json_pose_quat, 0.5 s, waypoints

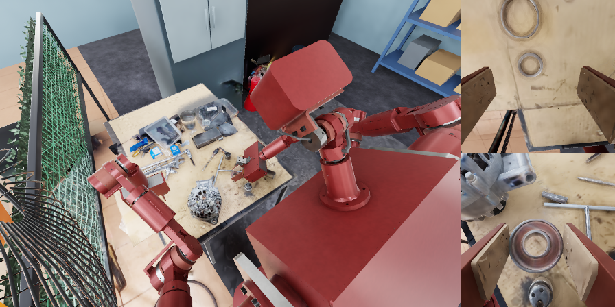R 383 -56 111, 33 58 -75, 75 -64 -17, 39. L 486 255 83, 4 -1 -100, -17 -99 0, 62. Camera 54 220 851, 46 -35 -81, -60 -80 0
{"right": {"position": [0.383, -0.056, 0.111], "rotation": [0.217, -0.859, -0.367, -0.283], "gripper": 0.039}, "left": {"position": [0.486, 0.255, 0.083], "rotation": [0.004, 0.996, -0.083, 0.021], "gripper": 0.062}}

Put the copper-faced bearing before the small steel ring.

{"right": {"position": [0.386, -0.062, 0.168], "rotation": [0.366, -0.908, -0.121, -0.164], "gripper": 0.000}, "left": {"position": [0.483, 0.195, 0.169], "rotation": [0.132, 0.975, -0.108, 0.145]}}
